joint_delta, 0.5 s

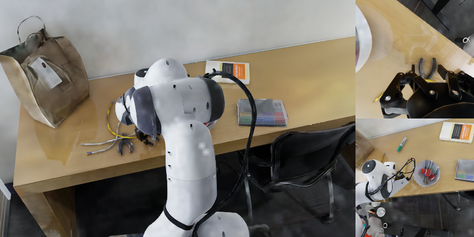R joints 3 27 7 -119 -5 144 -29, 576 99 14, -2 0 -100, -64 77 1, 66. Camera -342 69 1101, 68 -6 -73, -10 -100 -1

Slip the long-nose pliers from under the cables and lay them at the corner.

R499499501496502509506499
